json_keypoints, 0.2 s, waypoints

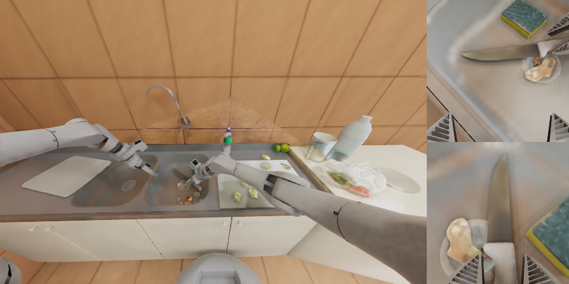R 616 179 -75, 39 48 -79, 78 -63 0, 43. L 577 402 68, 30 -30 -91, -70 -71 0, 100. Base. Camera 51 25 611, 84 0 -54, 0 -100 0
{"right": {"points": [569.6, 121.7, 19.8, 591.7, 198.6, -75.0, 640.7, 159.3, -74.6]}, "left": {"points": [541.5, 438.0, 176.3, 535.0, 359.6, 67.7, 619.4, 444.6, 67.3]}, "base": [0.0, 0.0, 0.000]}

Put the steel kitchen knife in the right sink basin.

{"right": {"points": [565.1, 117.7, 46.2, 586.7, 193.8, -49.6, 636.4, 153.2, -49.1]}, "left": {"points": [541.7, 438.1, 176.5, 534.1, 359.5, 67.5, 620.0, 445.7, 67.3]}, "base": [-0.6, -0.5, 0.000]}
